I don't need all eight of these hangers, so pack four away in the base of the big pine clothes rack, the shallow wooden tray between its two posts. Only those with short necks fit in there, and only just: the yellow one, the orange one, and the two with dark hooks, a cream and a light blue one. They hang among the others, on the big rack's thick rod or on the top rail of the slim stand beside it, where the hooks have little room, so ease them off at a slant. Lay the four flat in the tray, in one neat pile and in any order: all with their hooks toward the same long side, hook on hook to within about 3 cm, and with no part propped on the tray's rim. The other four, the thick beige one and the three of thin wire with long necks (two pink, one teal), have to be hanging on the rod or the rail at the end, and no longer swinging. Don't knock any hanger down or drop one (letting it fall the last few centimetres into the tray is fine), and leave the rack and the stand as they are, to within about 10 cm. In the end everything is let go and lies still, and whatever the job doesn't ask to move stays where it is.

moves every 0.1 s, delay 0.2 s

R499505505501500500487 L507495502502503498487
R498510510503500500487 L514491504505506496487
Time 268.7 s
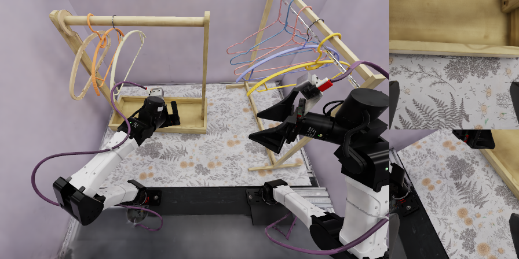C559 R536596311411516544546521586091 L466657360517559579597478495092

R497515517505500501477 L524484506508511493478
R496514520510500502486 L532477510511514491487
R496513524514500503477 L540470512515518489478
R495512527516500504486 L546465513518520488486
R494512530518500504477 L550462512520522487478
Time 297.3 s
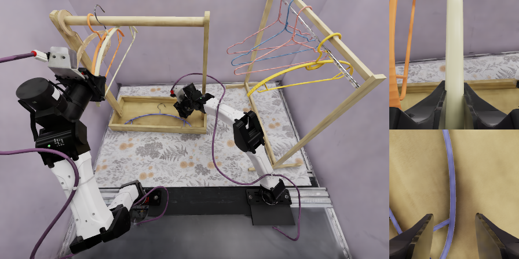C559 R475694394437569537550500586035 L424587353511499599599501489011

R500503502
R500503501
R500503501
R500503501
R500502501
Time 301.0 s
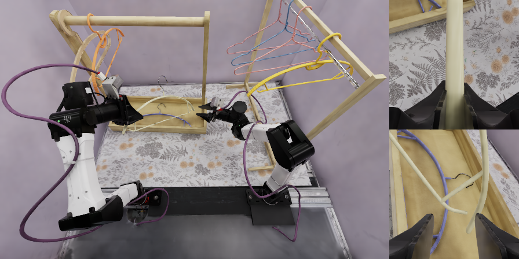C559 R499661374405492530531467589035 L446625342558552563582460459011

R507482488505496505500 L516510492495509493491
R504487491502497503500 L513508492496508494491
R503492493 L512507492496507495491
R503494494 L511507492496506495491
R504495495 L510508493496506496491
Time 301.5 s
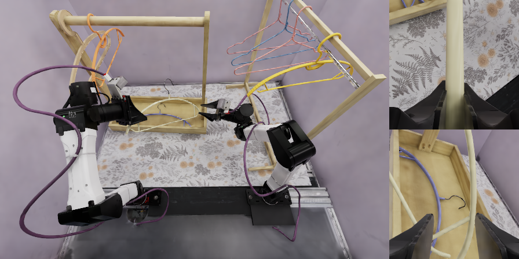C559 R501656371404483523528459587035 L449628342564551558577454456011

R503495496 L508507493497505496491
R503497498 L505504495498504498491
L503502496
R500502500 L502500497
R500503500
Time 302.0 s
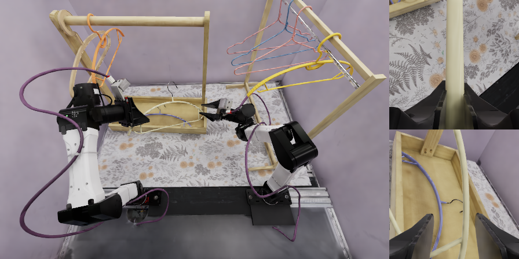C559 R502654370404482522528459587035 L451629341568550553573450453011

R500502500
hold
hold
hold
hold
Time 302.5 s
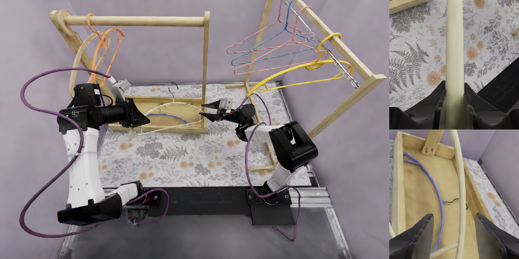C559 R502654369404482522528460587035 L452630340569550552572449453011

R493503507
R486506513
R482509517500499500500
R479510521
R480509517
R481505513
R484502511
R486501510
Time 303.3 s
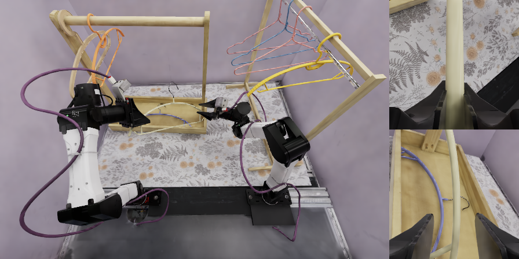C559 R499658374404483522526462588035 L452630340569550552572449453011

R489501508
R491500507
R492499507503501501493
R492498506503501501493
R492498506503501501489
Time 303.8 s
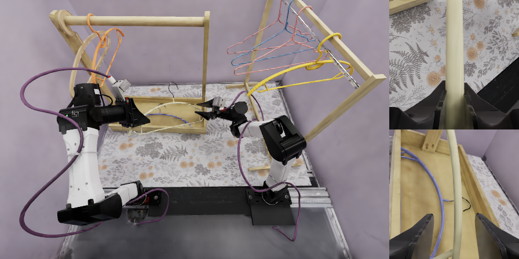C559 R497659375404483521526462589035 L452629340569550552572449453011

R492498506503501501493
R493498505503501501489
R496499503502501500493
R499499502501500500480
R500499501501500500484
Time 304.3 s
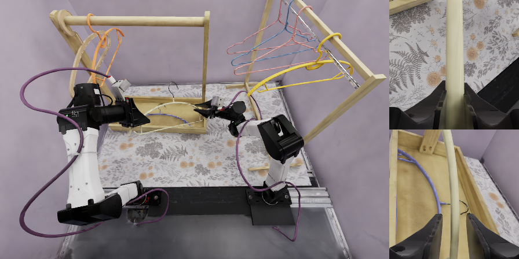C559 R495659376404482522527461588019 L452629340569550552572449453011

R500499500500500500491
R501500500500500500495
R501500500500500500495 L499501500500499500523
R501500500500500500495 L499501500500499500523
L496493504500499500530
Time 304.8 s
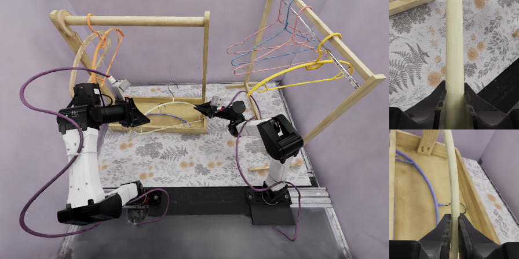C559 R495658377404482522527460588006 L452629340569550552572450453011

L493485508500499500511
R500501500 L489476513500499500507
L487474513
R493505502496502497495 L481476511505496502500
R486510504492504495495 L477478508510493503500
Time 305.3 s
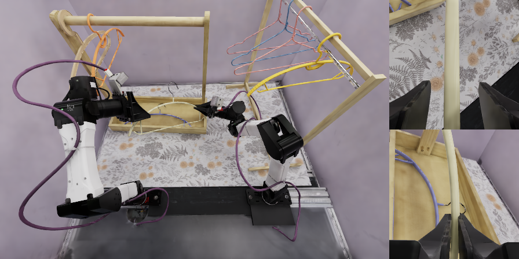C559 R495658377404482522527460587006 L450623344568549554573451452041

R479515505488507492495 L475478504516489504500
R474516505486508490495 L473474505520488506500
R474518507485510488495 L471470506524487507500
R476518509485512487495 L470471507524485508500
R478518510485513485495 L467475509522484507500
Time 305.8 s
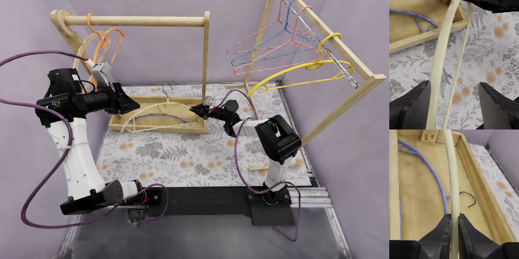C559 R488663378404491527529467590006 L442614348559544568580461455041

R479520510485514483495 L466477511520483507500
R480523511485514481495 L463477511520482508500
R481527511485514479495 L462476511520482508500
R483534514484513477495 L461477510521481508500
R486542515483513476495 L460476509521481508500
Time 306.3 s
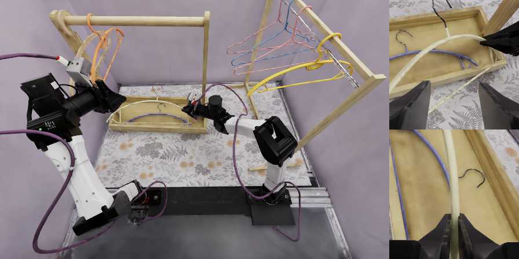C559 R478667381409511540537476590006 L431604349541527587591479464041

R490545518482512475495 L458477510521480508500
R494544520482512474495 L456477511521480508500
R498539519483510476495 L457483515519482507500
R502535516485509479495 L459487516517484505500
R506531509487507482495 L464491517514487504500
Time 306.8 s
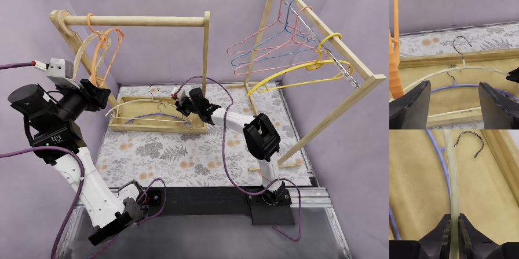C559 R470676390420537548544481588006 L420598350522510597597493479041

R507527506488505485495 L468494516512489503500
R506521503490503488495 L474496513510491502500
R504516502492502491495 L476499511508492501500
R504510499494501494495 L481500507506493501500
R503505497496500496495 L484500505504494501500
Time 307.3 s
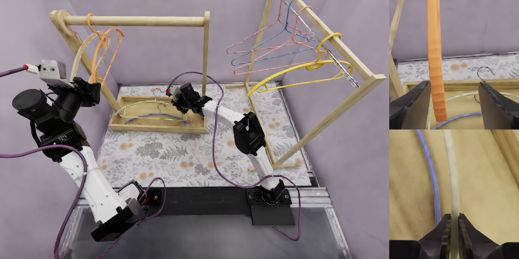C559 R470687398436559550550483585006 L410596356510496599599499490041

R502501496498500498495 L487501503502495500500
R500498497 L488503502501495500500
R499497498 L489504502500495499500
R498497498 L489505502500496499500
R498496498 L490505502500496499500
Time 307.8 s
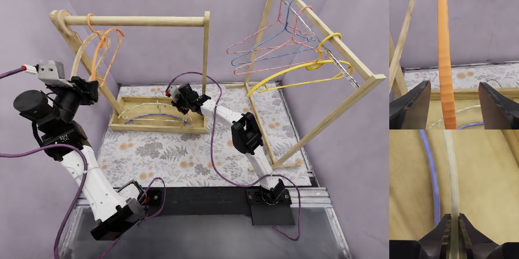C559 R471689398440564548551484585006 L409595357508492599600501492041

R498496498 L493505502
R498496499 L497503501
R498496499
R498496499
R498497499
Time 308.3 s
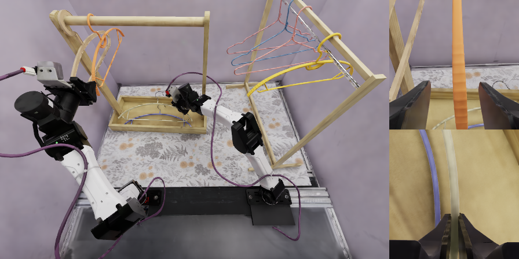C559 R472690398440564548551484585006 L406596358504492600600500496041

R498497499
R498497499
R498497499
R498497499
R498497500
R499497500
R499497500
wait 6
R500505501 L502500509
R499511502500499501495 L503499519
R499518502 L503499529
R500526502498499500495 L500497536
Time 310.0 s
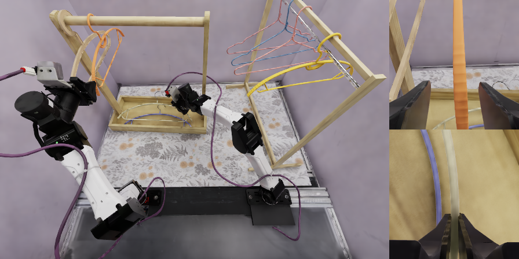C559 R471689397439564548550484585006 L406596358504492600600500496041

R502537501496500499495 L496492533502496502500
R503544500495500498495 L494487528504495503500
R503551500493500498495 L495483520505495504500
R505557498491500497495 L497475512507496506500
R506555497489500497495 L498474509507497506500
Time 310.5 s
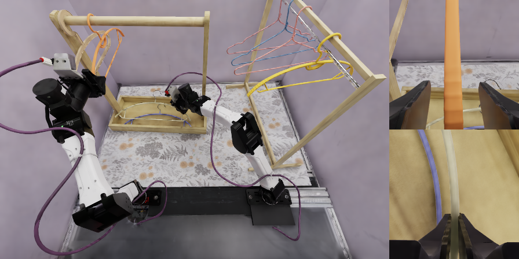C559 R469690398436560548549484586006 L408603371506498600600494494041

R507549496489501498495 L497478508506498505500
R506542495488501498495 L498481506505499505495
R506536495487502499495 L498482503505499504495
R507533496487502499495 L499481501505499505491
R508531497488502498495 L500481500505499505494
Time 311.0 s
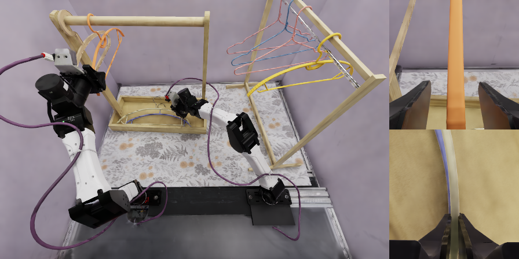C559 R468699397435564542547490588006 L407601375504496600600496496039

R510528497489502497495 L500481500505499504491
R510527497491502497495 L500481500505499504494
R510526497492502496495 L501484500505500504491
R510525498492501496495 L500491500503500503494
R510525498493501497495 L500498501501500501475
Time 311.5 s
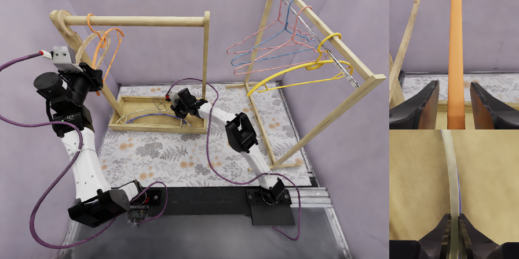C559 R467701396434565539547495588006 L407598375503494600600497497027

R510524498493501497495 L500501501499500500478
R510521497495501496495 L500501501499500500488
R506513496497501497495 L500502500499500500491
R503505498499501499519 L500502499499500499491
R502503498499500499519 L500502499499500499491
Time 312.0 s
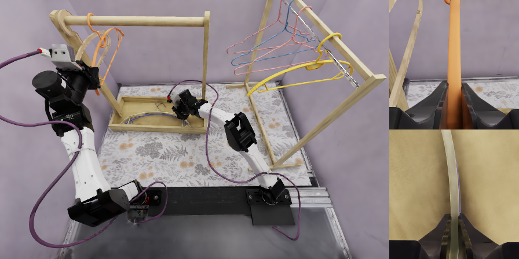C559 R469706396436568536548499588006 L407596375503491600600501497010

R502503498500500499517 L500497499
R502503499 L500493498
R502493499 L500488496
R502480500 L500485494
R504468499501501500506 L500485491
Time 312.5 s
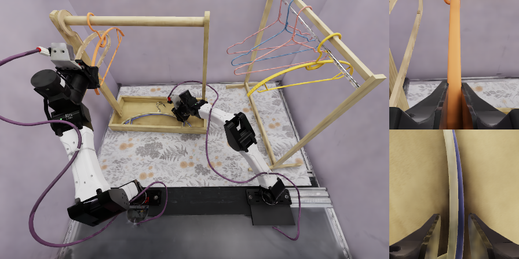C559 R470708395437569534548500588024 L407594375503491600600500497010

R506457499502501501506 L500486488
R508446499503501502510 L500488486
R510436499505501503506 L498486484
R507440502506501504500 L498487477
R504450504506500504500 L500490470
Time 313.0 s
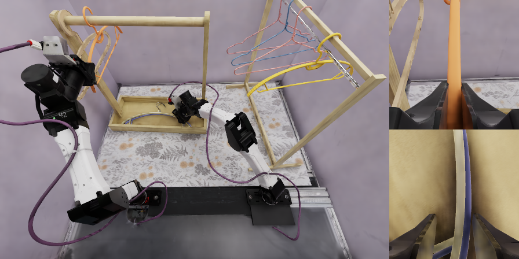C559 R472707392440573531548502588033 L408589372503492600600500497010

R502467503505500503500 L502496466
R502479502503500502500 L506496462
R501480502503500502500 L509497472500504499491
R501480502503500502500 L509501484499504499491
R501481502503500502500 L506506495498504497491
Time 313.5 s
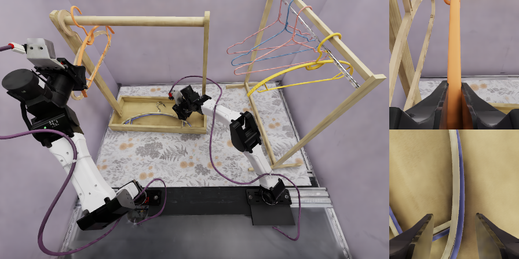C559 R473698393438571534549501587035 L405585364500491600600501500010

R501481502503500502500 L502509500498503497491
R500485502503500502500 L501507500498502497491
R500493501 L500507500498502497491
L500506500499501497491
R500507500 L499506501
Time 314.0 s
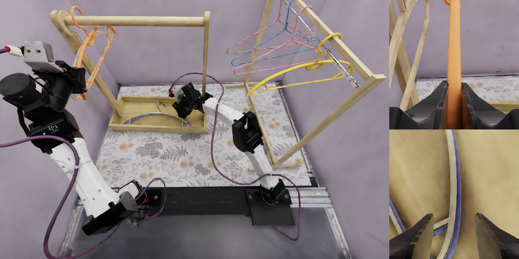C559 R474692393437569536549500587035 L407584359503491600600502497010

R499506501 L500505501
R498504502 L500502500
R498503502 L500498499
R498503502 L500497499
R498503502 L500497499
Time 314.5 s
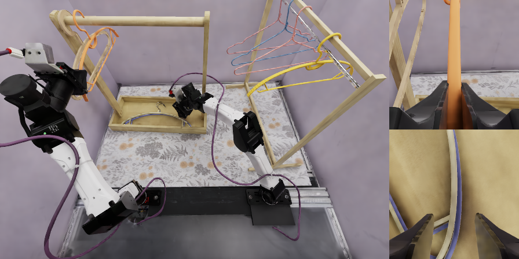C559 R474692393437569535549500587035 L407586360503492600600499496010

R499503501 L500497499
R499503501 L500498499
R499504501 L500498499
R500504500
R500504500
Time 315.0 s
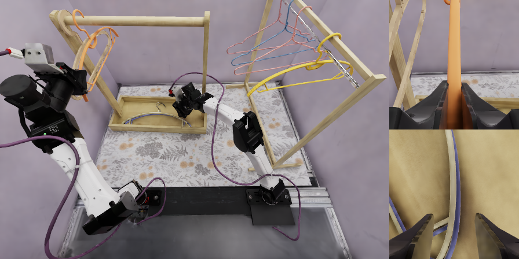C559 R474692393436568536549500587035 L407586359503492600600499497010

R500504500
R500504500
R500504500
R500504500
R500503500
R500502500
hold
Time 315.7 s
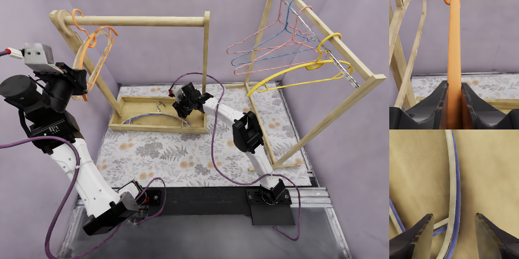C559 R474693393437568536549500587035 L407586359503491600600500497010

hold
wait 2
R498494495502499502500 L505504496498502499491
R497488490504498503500 L511507492496503498491
R497481483507497507500 L519513486494506497491
R497466479511497511500 L526518481491508496491
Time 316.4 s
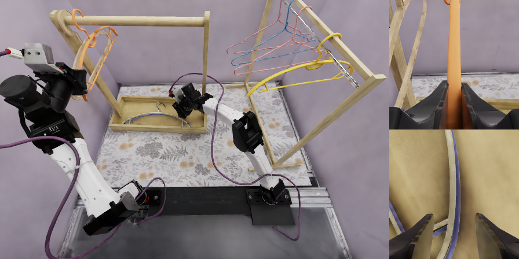C559 R474694393437569536549500587035 L407586359503491600600499497010

R495441478517495518500 L534526479488512494491
R491424479521493525500 L537534480485514492491
R494421481522491528500 L539540485481516490491
R498426483521490530500 L539545490479517489491
R504434485520489529500 L539547494477519489491
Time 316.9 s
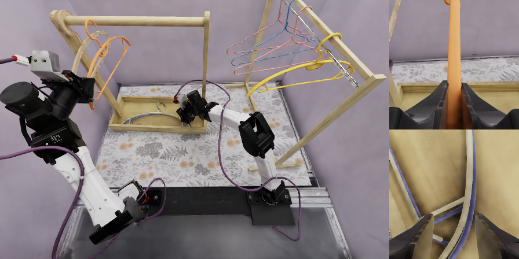C559 R477692385431560539547497588035 L415590352512498599599495488010

R509438486519488529500 L539546495477519489491
R516438489519489529500 L538544495476519490491
R519435489519488529500 L539541494476520490491
R519435486520488528500 L538539494476520490491
R519436483520487527500 L538535492477520491491
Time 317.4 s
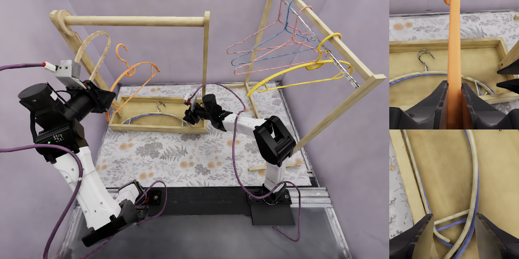C559 R482679379414531539539491592035 L428604350531519593594478473010

R520440481520487525500 L538533490478520491491
R521444480519487523500 L539529488479520492491
R520449480518488520500 L537524487481519493491
R518453479517488518500 L535522487481518493491
R514459479515489515500 L530518487483516493491
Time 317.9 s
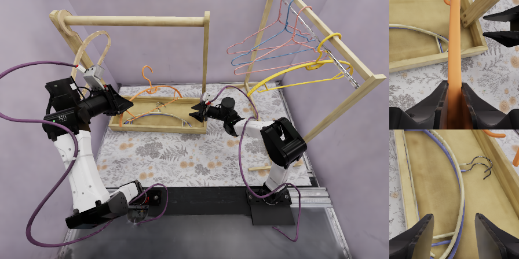C559 R490666377406501533532481593035 L438619352550540577584458466010

R512466481512490512500 L528514487485515494491
R510476483509492509500 L524510487488514494491
R509484486506494507500 L523506487490513495491
R506493489502496504500 L519502488494510495491
R504498492499497502500 L516497488497509496491
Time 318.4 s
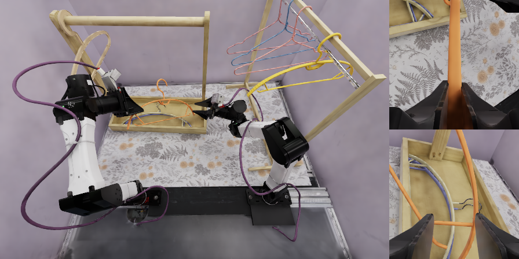C559 R494655373404483522526469592035 L444627351561550562578448465010

R503503495497498501500 L513494489499507496491
R503505497495499500500 L512494489499507496491
R503506498495499500500 L512494490499507497491
R503508498494499500500 L512494490499507497491
R502507499495500500500 L510494491499506497491
